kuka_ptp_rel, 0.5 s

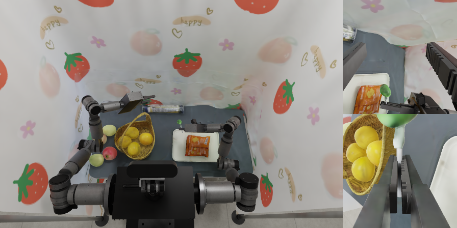R joints 133 -87 -85 -108 53 121 27, 373 -132 197, 27 68 -68, 23 -73 -64, 3. L joints -134 -92 -85 112 -47 -100 125, 489 42 347, 47 -75 -47, -1 -53 85, 52. Camera -94 -43 1296, 46 -3 -89, -2 -100 2

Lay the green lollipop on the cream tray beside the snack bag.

R: PTP_REL {A1 -5.14, A2 -0.88, A3 -23.56, A4 -8.34, A5 -24.28, A6 3.51, A7 11.52}
R: GRIP(0.0)
L: GRIP(52.6)
